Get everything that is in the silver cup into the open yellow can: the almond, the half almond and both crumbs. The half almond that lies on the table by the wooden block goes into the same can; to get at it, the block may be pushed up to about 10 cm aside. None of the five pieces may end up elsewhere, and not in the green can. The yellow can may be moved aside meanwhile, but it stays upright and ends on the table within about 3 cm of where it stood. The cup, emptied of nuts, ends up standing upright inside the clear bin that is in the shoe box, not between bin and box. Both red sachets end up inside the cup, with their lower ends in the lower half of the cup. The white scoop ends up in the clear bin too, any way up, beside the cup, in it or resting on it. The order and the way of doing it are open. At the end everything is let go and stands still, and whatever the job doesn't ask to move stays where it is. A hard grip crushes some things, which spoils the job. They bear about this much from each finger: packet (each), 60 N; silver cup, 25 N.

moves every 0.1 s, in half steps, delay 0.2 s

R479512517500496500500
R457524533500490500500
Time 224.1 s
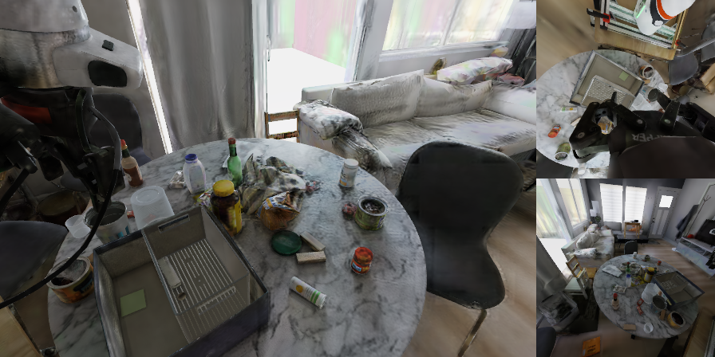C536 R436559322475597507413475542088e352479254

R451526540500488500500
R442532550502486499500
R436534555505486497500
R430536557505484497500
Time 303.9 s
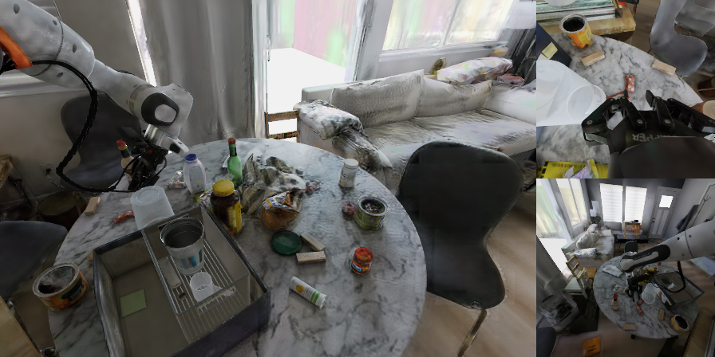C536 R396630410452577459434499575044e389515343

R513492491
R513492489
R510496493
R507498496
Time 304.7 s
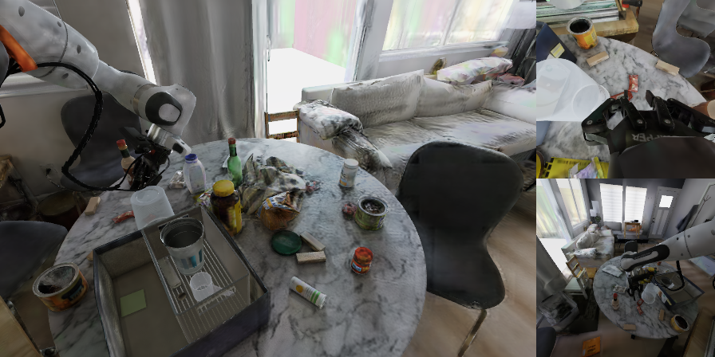C536 R398629408452576457433500574044e390516343

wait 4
R490512491500506500500
R480526484500510500500
R468544474500512500500
R457558469502512501500
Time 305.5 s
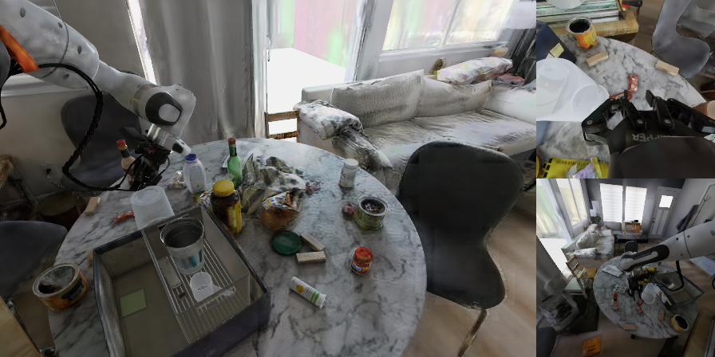C536 R398630408452576456433501574044e390516343

R462546474502512501500
R461540476502510501500
R466534480504508499500
R468530482504508499500
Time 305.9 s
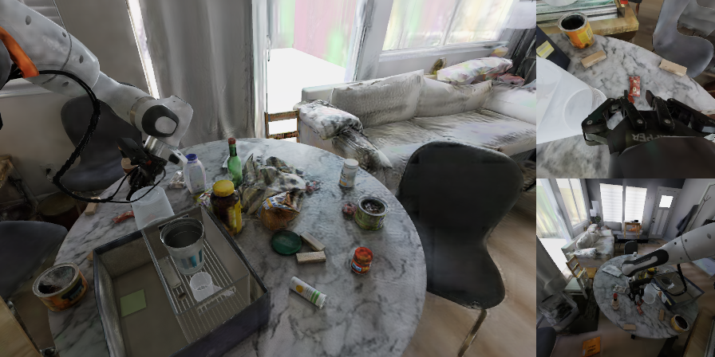C536 R394637404451575456435501576044e390516343

R471524485504508499500
R475518486504508499500
R477516487504508499500
R479514488504508499500
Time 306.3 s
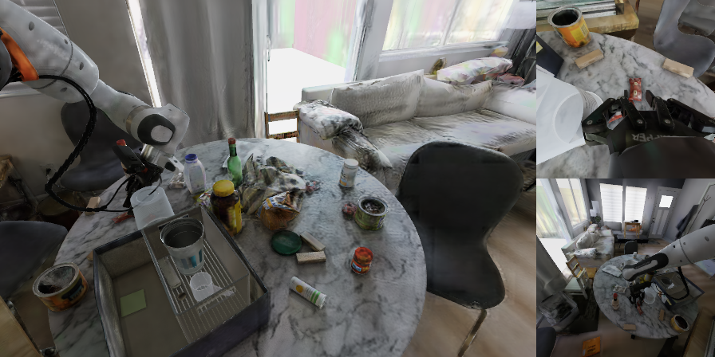C536 R391642402451575457435501576044e390516343

R480510490504506499500
R484508491504506499500
R487508494504506499500
R488512497504506499500
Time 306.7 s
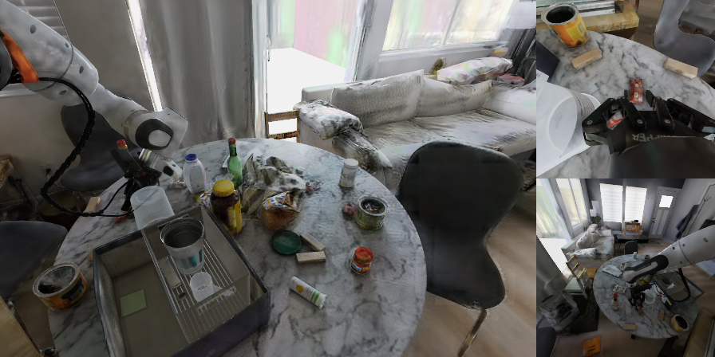C536 R390644401451575457435501576044e390516343

R488514497504506499500
R488512497504506499500
R488512497504506499500
R490510499502506499500
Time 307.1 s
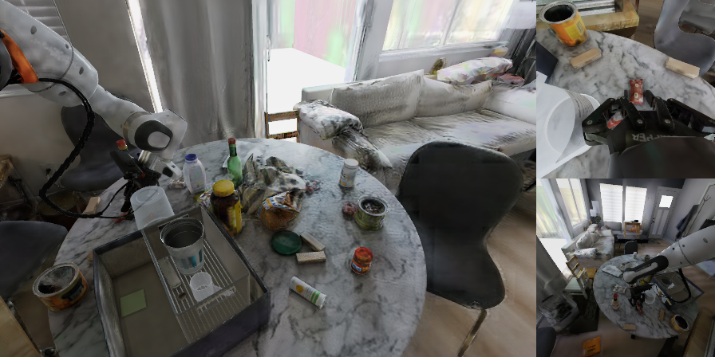C536 R389645401451576457435501576044e390516343

R490508499502506499500
R490508499502506499500
R490508499502506499500
R490508497502506499500
R493508496
R495508494
